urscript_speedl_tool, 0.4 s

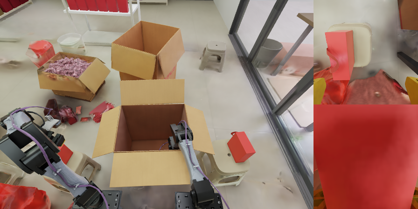R 97 1191 424, -12 99 -6, -37 1 93, 56. L -546 719 360, 5 99 12, 97 -2 -23, 92. Camera 815, -1 77 64, 100 1 0

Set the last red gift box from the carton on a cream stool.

speedl(in_tool([0.016, -0.001, -0.134, 0.01, 0.01, 0.00]), a=5) # right
rq_move(116) # right
speedl(in_tool([0.001, 0.003, -0.004, -0.01, 0.00, 0.00]), a=5) # left
rq_move(0) # left
